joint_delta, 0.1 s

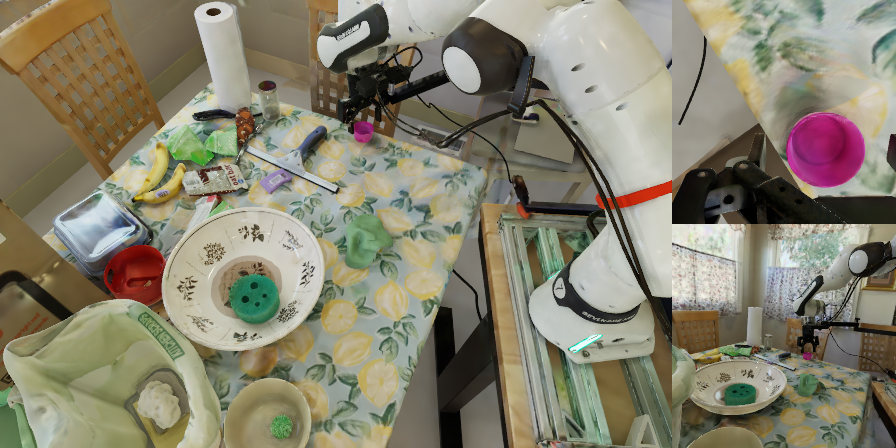R joints -38 53 -18 -81 17 119 -9, 411 -527 41, -13 16 -98, 79 61 0, 88. Camera 423 351 812, 4 -58 -82, -100 -8 0

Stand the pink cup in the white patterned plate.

R500517505490510544494499
